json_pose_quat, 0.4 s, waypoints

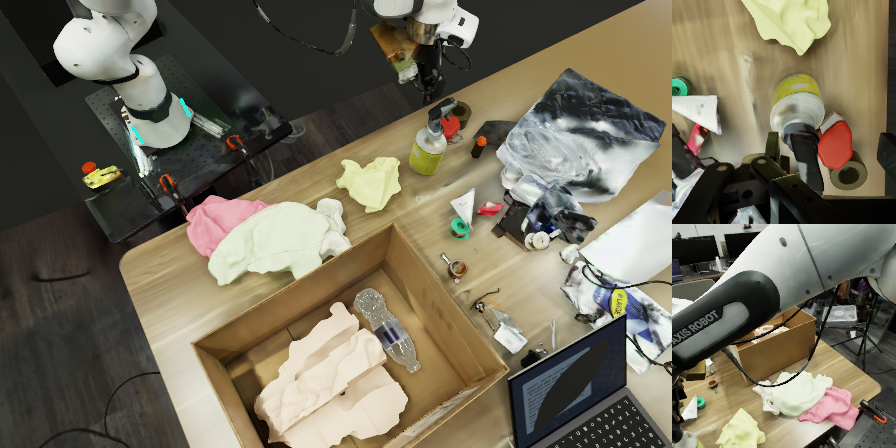R 492 484 320, 3 7 -100, -96 30 -1, 68. Camera 931 -125 1059, -35 29 -89, 63 78 0
{"arm": {"position": [0.492, 0.484, 0.320], "rotation": [0.033, -0.593, 0.804, 0.016], "gripper": 0.068}}

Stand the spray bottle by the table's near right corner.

{"arm": {"position": [0.520, 0.535, 0.307], "rotation": [0.005, -0.658, 0.753, 0.003], "gripper": 0.067}}
